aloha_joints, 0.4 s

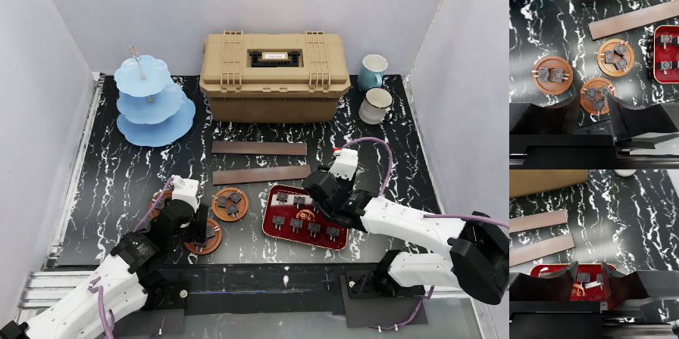R joints 47 71 33 -17 47 46, 260 -186 82, 81 -23 -55, -27 -96 1, 49. L joints -42 35 23 -33 -17 -21, 173 192 85, 71 -24 -66, -27 -96 6, 55. Camera -164 50 946, 49 -3 -87, -5 -100 0
[-0.728, 0.605, 0.399, -0.571, -0.292, -0.360, 0.61, 0.827, 1.233, 0.579, -0.304, 0.827, 0.796, 0.54]

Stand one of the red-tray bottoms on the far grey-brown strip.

[-0.949, 0.655, 0.469, -0.739, -0.428, -0.591, 0.60, 0.928, 1.307, 0.663, -0.495, 0.866, 1.023, 0.53]
